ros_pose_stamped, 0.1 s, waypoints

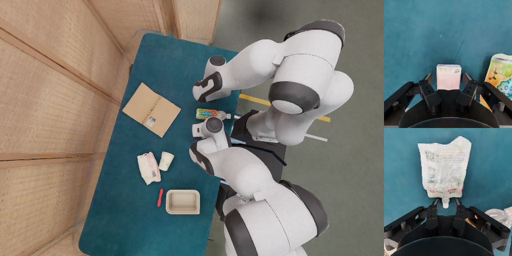R 345 -319 26, -1 20 -98, -96 26 6, 38. L 280 -108 21, 0 1 -100, 36 -93 -1, 72. Camera 338 14 1021, 4 -13 -99, -95 -31 0
right_pose: {position: {x: 0.3451, y: -0.3191, z: 0.0259}, orientation: {x: -0.601, y: 0.793, z: 0.081, w: 0.057}}
right_gripper: {position: 0.0377}
left_pose: {position: {x: 0.2801, y: -0.1080, z: 0.0215}, orientation: {x: -0.983, y: -0.181, z: 0.000, w: 0.006}}
left_gripper: {position: 0.0721}

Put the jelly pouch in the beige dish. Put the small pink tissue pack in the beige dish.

right_pose: {position: {x: 0.3474, y: -0.3190, z: 0.0261}, orientation: {x: -0.601, y: 0.793, z: 0.082, w: 0.060}}
right_gripper: {position: 0.0000}
left_pose: {position: {x: 0.2833, y: -0.1083, z: 0.0219}, orientation: {x: -0.986, y: -0.168, z: -0.003, w: 0.002}}
left_gripper: {position: 0.0323}
